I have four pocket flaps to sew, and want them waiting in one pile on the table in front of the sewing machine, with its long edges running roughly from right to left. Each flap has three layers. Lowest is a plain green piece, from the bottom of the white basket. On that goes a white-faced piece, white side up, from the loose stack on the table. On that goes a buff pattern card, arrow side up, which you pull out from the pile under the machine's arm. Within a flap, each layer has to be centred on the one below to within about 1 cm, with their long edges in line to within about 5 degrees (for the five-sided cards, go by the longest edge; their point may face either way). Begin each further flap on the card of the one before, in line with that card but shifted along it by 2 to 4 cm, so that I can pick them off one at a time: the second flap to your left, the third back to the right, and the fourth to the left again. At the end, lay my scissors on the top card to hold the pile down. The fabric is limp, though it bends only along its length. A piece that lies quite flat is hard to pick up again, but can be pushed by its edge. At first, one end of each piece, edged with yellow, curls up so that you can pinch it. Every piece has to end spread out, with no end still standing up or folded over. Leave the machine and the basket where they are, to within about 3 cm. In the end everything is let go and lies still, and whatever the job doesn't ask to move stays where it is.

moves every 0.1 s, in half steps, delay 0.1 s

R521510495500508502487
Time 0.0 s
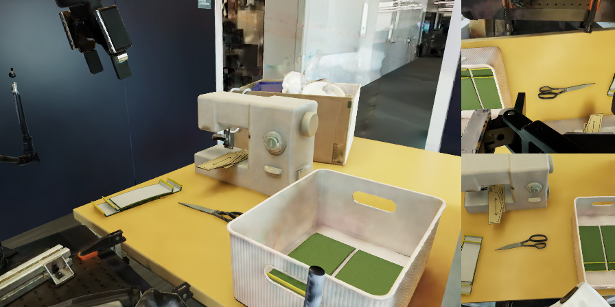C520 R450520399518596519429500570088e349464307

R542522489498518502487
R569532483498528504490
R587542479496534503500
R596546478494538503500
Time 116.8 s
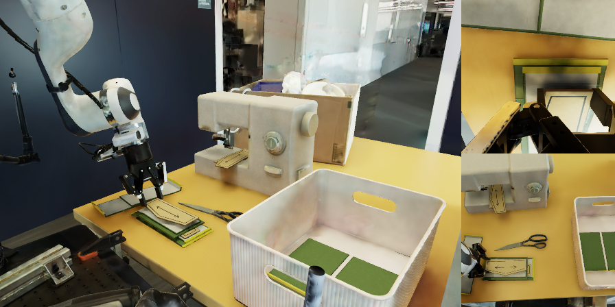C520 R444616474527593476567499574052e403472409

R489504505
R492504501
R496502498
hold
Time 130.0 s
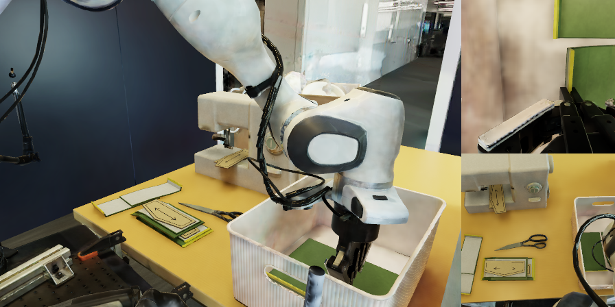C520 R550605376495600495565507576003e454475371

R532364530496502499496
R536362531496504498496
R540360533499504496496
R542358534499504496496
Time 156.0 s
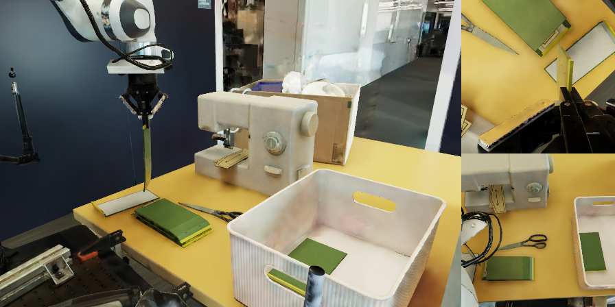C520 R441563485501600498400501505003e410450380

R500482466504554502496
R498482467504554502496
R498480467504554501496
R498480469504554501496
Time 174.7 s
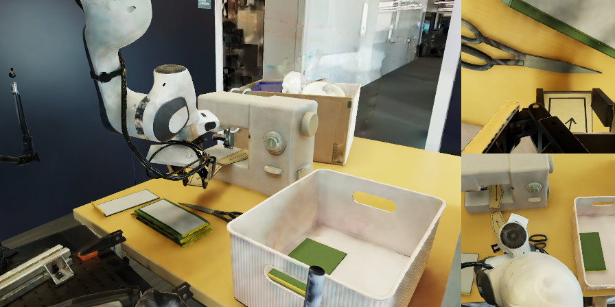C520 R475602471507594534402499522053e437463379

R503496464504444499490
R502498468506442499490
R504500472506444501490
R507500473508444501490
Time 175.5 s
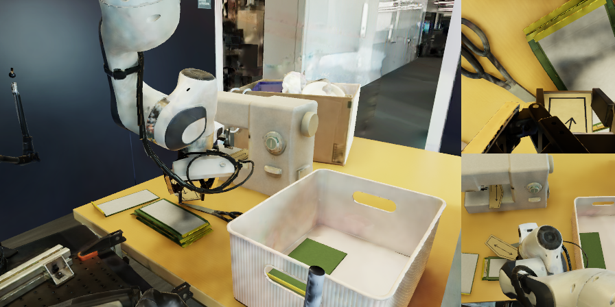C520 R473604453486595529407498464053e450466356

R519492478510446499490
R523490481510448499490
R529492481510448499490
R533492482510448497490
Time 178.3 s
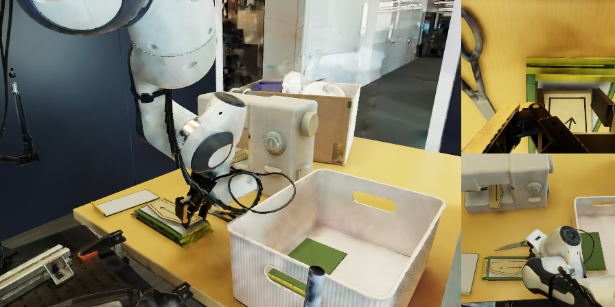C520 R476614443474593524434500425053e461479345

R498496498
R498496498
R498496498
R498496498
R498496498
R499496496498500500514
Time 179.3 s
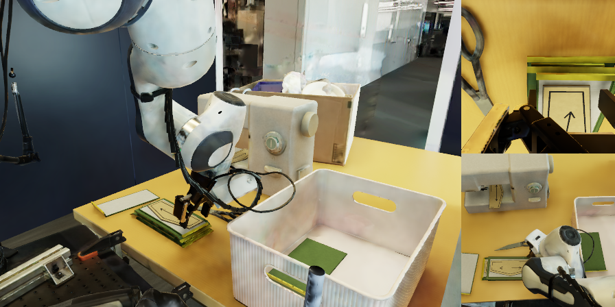C520 R476614444474594524433501426067e461478344

R497446494
R516422472494498499500
R535408448488498497500
R556396424485498494500
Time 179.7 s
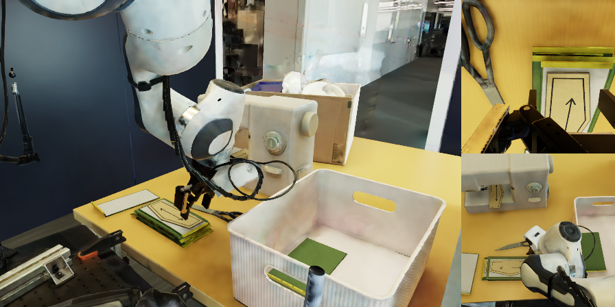C520 R478605443476594523433501425067e457473342

R565388414483498494500
R566386410483496494500
R568386412483494494500
R565400419485494494500
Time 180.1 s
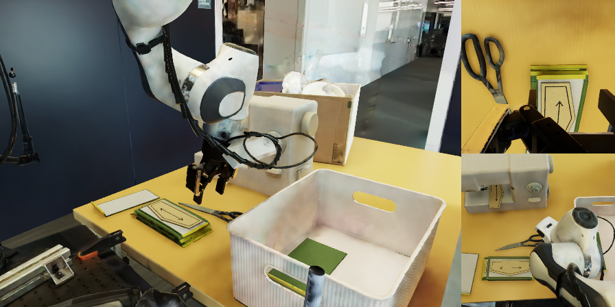C520 R489589431481597514432497426067e448463338

R561412429489494495500
R561428433490492497500
R561440435492492499500
R560446437492494499500
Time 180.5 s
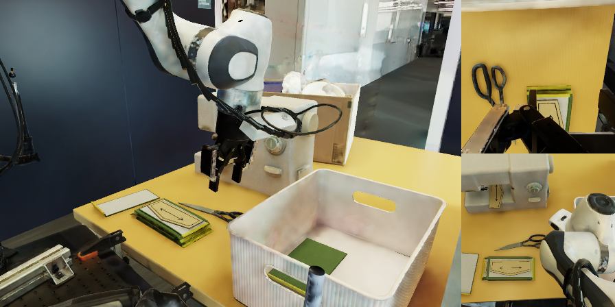C520 R499579421486599505433495426067e440456337

R562456437494494499500
R567464434494494499500
R569470432494494499500
R572484428494494499500
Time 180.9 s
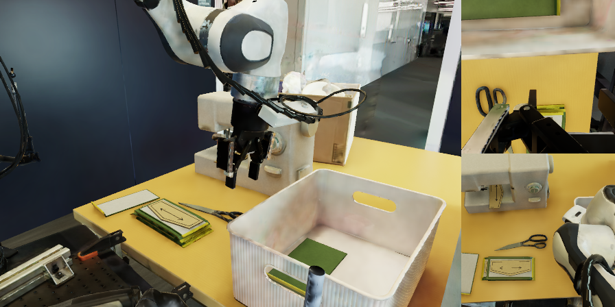C520 R508574412489599500432493427067e438454337

R574494427492494499500
R574502427492492499500
R569522434492492499500
R564542444494492501500
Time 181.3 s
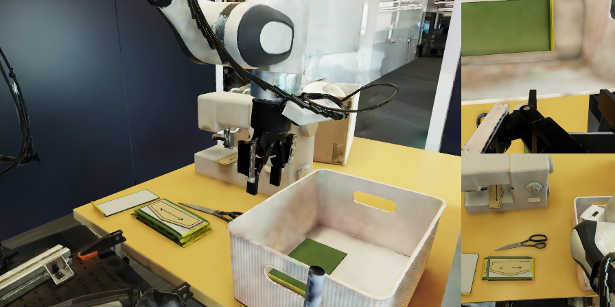C520 R518573400493600495432492427067e439455337

R554556452496492503500
R542578469499494504500
R533596482503494506500
R525606491505496507500
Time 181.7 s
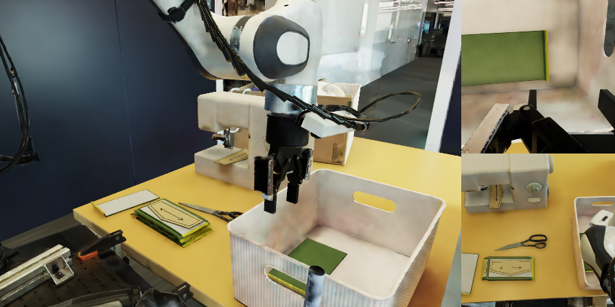C520 R524580392495599489433489427067e443458337

R518606500507496505500
R515598506507498505500
R511586509507500505500
R511564509505500505500
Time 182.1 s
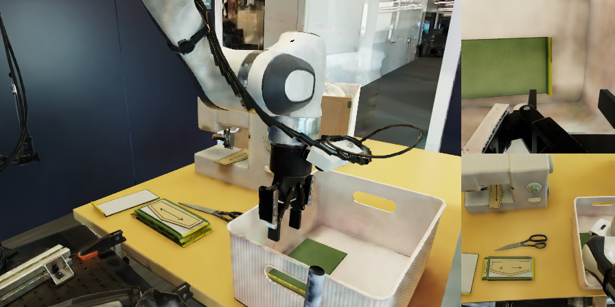C520 R525593391495599490434489425067e448463336

R511554509505500505500
R511550507
R509548505
R509548505
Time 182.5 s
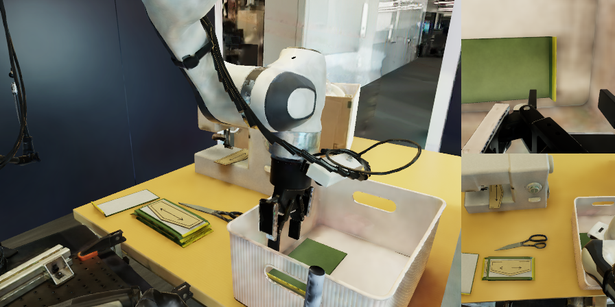C520 R525597391494599490435489425067e451466336

R507548505
R507546505
R507546507
R507544507
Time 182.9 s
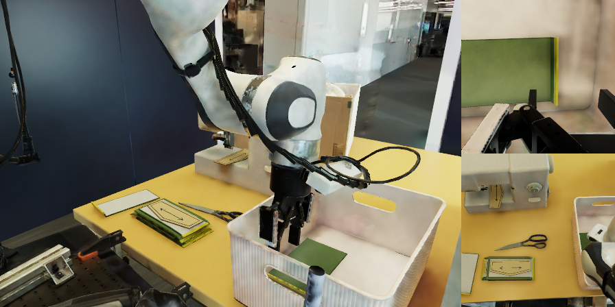C520 R525600391494599490435489425067e452467336

R507538507
R507534505
R507530505
R507528505
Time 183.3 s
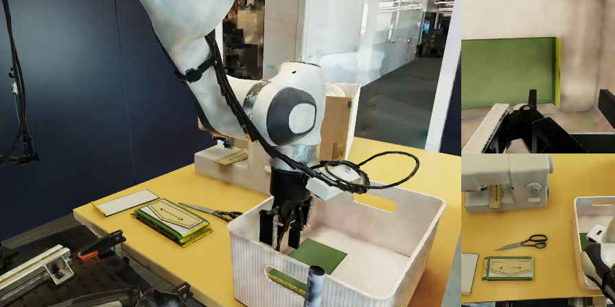C520 R525602392494599490435489425067e453469336

R507526505
R505526505
R505524505
R504520502
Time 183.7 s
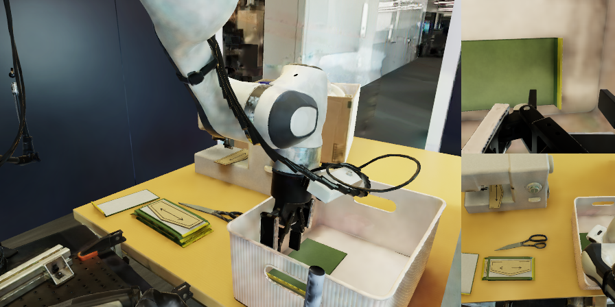C520 R525604392493599491434489425067e455470336

R504510502
hold
R500496500
R498494498
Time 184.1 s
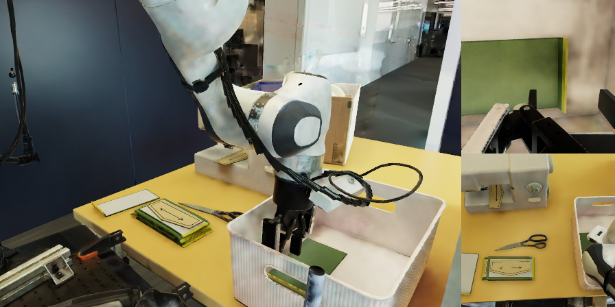C520 R526606392492599493434489426067e456472335

R498494498
R497494496
R497494496
R497494496
R497494496
R497494496
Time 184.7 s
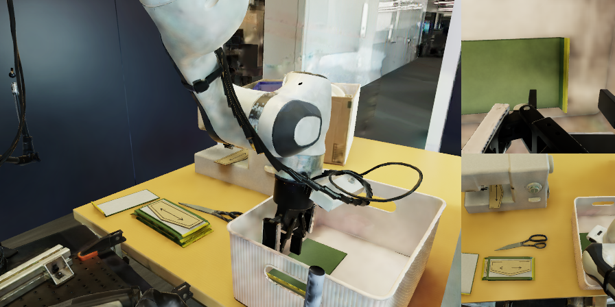C520 R526606393493599493434489425067e456472335

R497494496
R497496496
R494498497
R494500497
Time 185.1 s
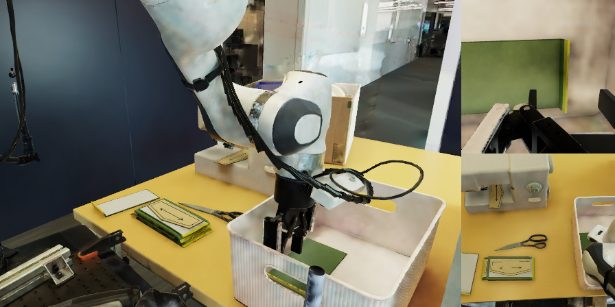C520 R527605392493599492435490425067e456472335

R494500497
R494500497
hold
R499518494500502500464
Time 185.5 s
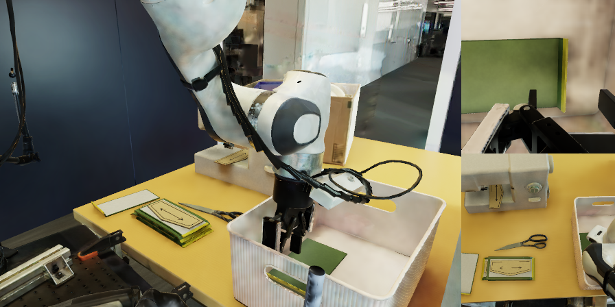C520 R526605392493599492435489425067e456471335

R500534488500500500464
R501536490500500500467
R505542495502500498477
R508542503502498498487
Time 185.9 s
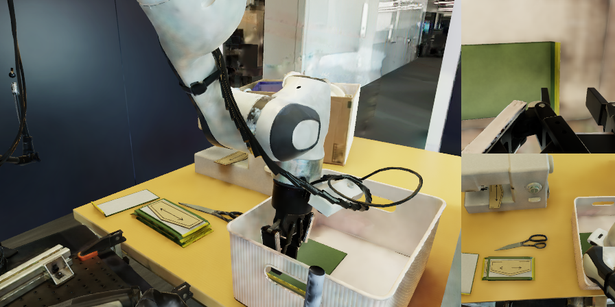C520 R525608389492599491434488426034e456472335

R507544507
R509544511
R509542511
R510540513
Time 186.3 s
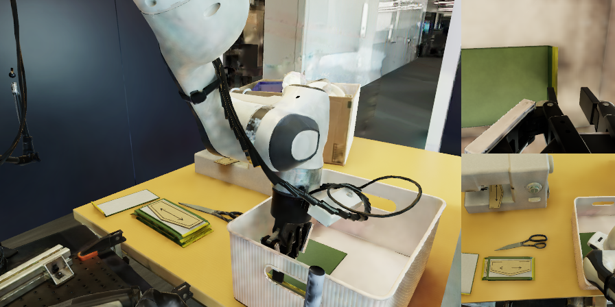C520 R524611388492599491435488425031e457473335

R510538513
R510538513
R512534514
R512530516
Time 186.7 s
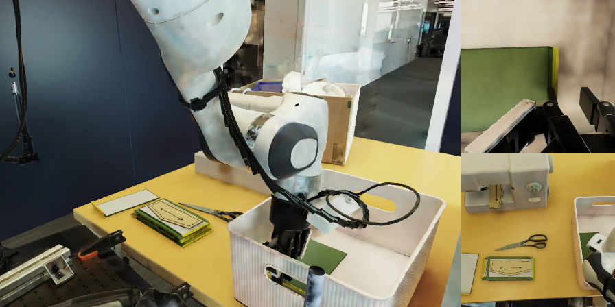C520 R524614387492599491435488425031e458474335

R514524516
R514522516
R514520516
R514520516
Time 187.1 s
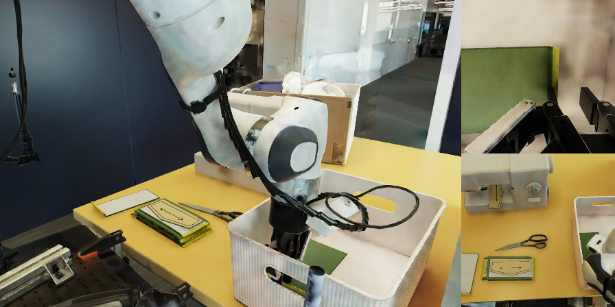C520 R524615387492599491436488424031e458475335

R512518514
R511514511
R507508507
R504502502
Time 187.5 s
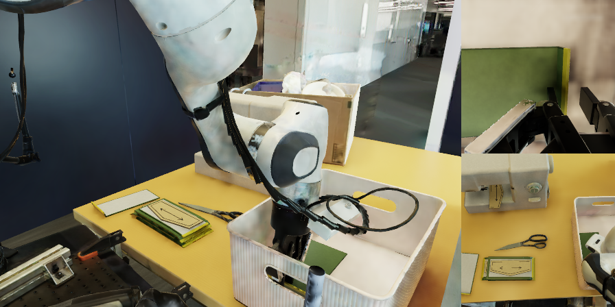C520 R525617389493599492435489424031e460477336

hold
R500496498
R498496498
R498496498
R496496498
R496496498
R496496498
R496496498
R496496498
R496496498498500500469
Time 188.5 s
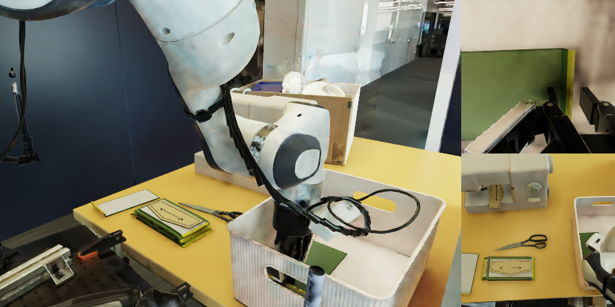C520 R526618390493599492435489425031e460478336

R496496498498500500469
R496496498498500500473
R497496496500500500482
R497496496500500500492
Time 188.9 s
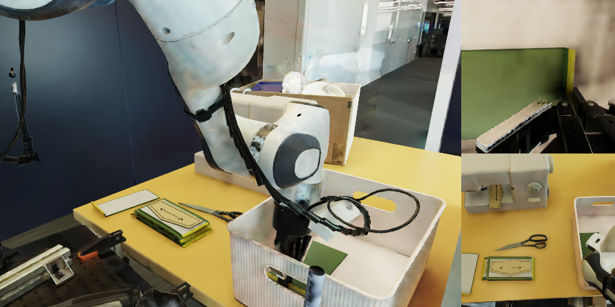C520 R526617390493599492435490425004e460478336

R497498496
R497500496
hold
hold
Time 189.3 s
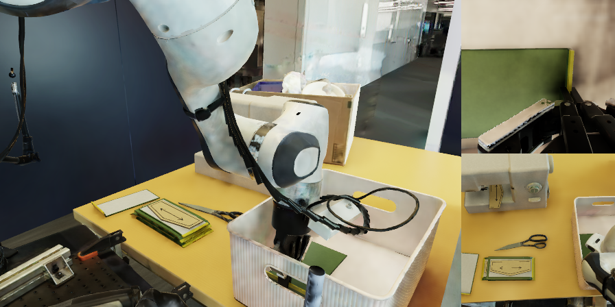C520 R525617389493599492435489425003e460477336

hold
hold
hold
R507480507
R510460513
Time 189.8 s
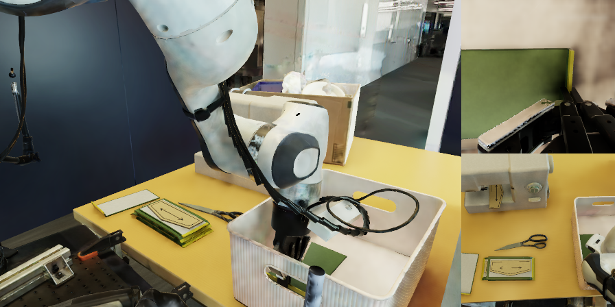C520 R525617389493599492435489425003e459476336

R517426522
R520400531
R522382533
R524374533
